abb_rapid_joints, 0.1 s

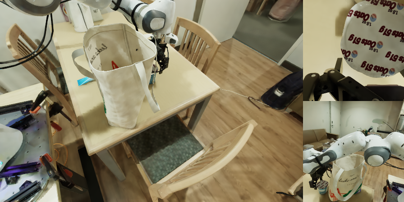R joints 21 67 -14 -60 14 115 -8, 700 152 58, -18 -5 -98, -27 96 0, 88. Camera 358 -417 605, 31 54 -78, 87 -49 1
MoveAbsJ [21.1,66.9,-14.3,-60.5,14.5,115.1,-7.7], vmax, fine, tool0;
g_MoveTo 87.9;

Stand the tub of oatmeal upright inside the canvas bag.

MoveAbsJ [22.1,64.1,-14.3,-65.1,14.6,117.3,-8.1], vmax, fine, tool0;
g_MoveTo 87.7;
